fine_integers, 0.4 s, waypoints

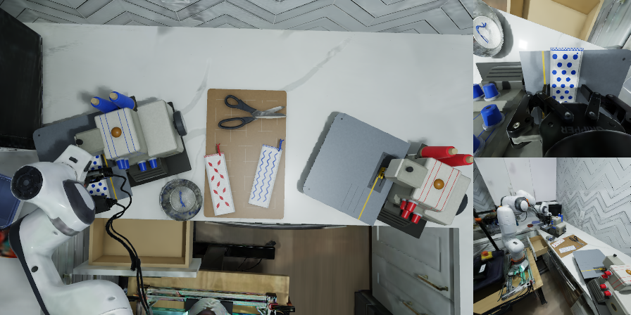R 477 359 96, 0 1 -100, -32 95 1, 84. Camera 536 -60 1147, 3 0 -100, 7 -100 0
47690,35874,9562,5110,-30991,-83,8388

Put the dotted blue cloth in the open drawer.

47738,35809,9558,5092,-30993,-95,4400
